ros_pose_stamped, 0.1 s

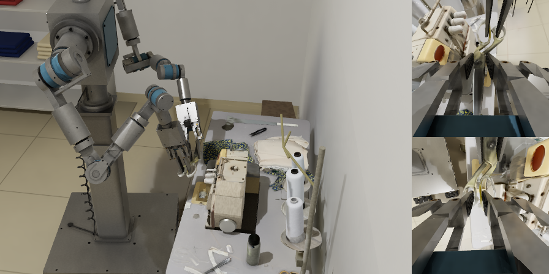R 371 -272 169, 28 6 -96, 96 -13 27, 18. L 405 -197 170, 18 -70 -69, -96 3 -28, 26. Base. Camera 470 -1746 1335, -1 82 -57, 100 2 0
right_pose: {position: {x: 0.3710, y: -0.2724, z: 0.1687}, orientation: {x: 0.740, y: 0.658, z: 0.124, w: 0.072}}
right_gripper: {position: 0.0180}
left_pose: {position: {x: 0.4049, y: -0.1968, z: 0.1699}, orientation: {x: 0.603, y: -0.695, z: 0.350, w: 0.174}}
left_gripper: {position: 0.0261}
base: {forward: 0.0000, left: 0.0000, turn_left: 0.000}

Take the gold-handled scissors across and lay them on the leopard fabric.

right_pose: {position: {x: 0.3718, y: -0.2722, z: 0.1691}, orientation: {x: 0.741, y: 0.656, z: 0.125, w: 0.072}}
right_gripper: {position: 0.0330}
left_pose: {position: {x: 0.4044, y: -0.1959, z: 0.1672}, orientation: {x: 0.604, y: -0.696, z: 0.348, w: 0.173}}
left_gripper: {position: 0.0000}
